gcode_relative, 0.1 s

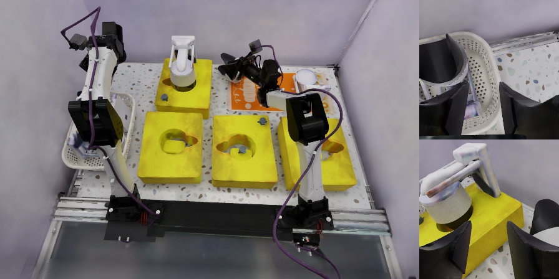R 577 -19 174, 61 78 11, 78 -56 -28, 48. L 448 464 219, 19 77 -60, 97 -23 2, 41. Camera -165 18 893, 47 3 -88, 4 -100 -1

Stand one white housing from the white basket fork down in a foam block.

T1 G91 G1 X0.0 Y0.0 Z0.0 A0.0 B0.0 C0.0 S48.4
T2 G91 G1 X-2.4 Y4.3 Z-2.2 A0.0 B0.1 C1.3 S40.6
